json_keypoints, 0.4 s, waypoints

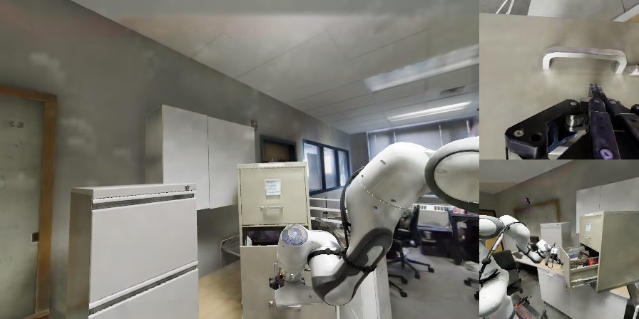R 525 -109 265, 45 -42 -79, 69 72 0, 0. Camera 53 512 703, 75 -66 9, -66 -75 -4
{"arm": {"points": [471.6, -58.4, 359.7, 518.3, -116.4, 265.0, 532.1, -101.9, 265.1]}}

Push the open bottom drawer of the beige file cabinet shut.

{"arm": {"points": [505.5, -92.1, 360.9, 552.1, -150.4, 266.4, 566.1, -135.7, 266.4]}}
